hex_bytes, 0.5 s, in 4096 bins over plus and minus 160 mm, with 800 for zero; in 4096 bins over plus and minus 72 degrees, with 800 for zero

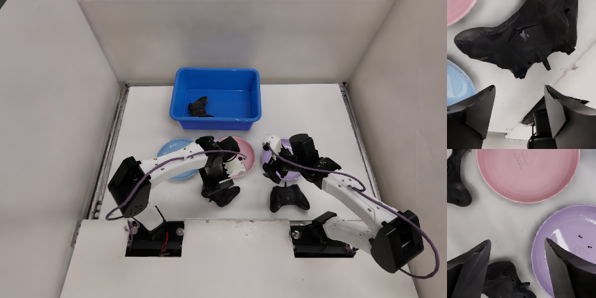R 159 836 392, -68 62 39, 49 -1 87, 64. L -64 875 335, 8 100 0, 35 -3 -94, 63. Camera 967, -1 87 49, 100 1 0

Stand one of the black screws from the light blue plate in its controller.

9494EAAADB7E8BE5C351280A6287938387D23AE86B
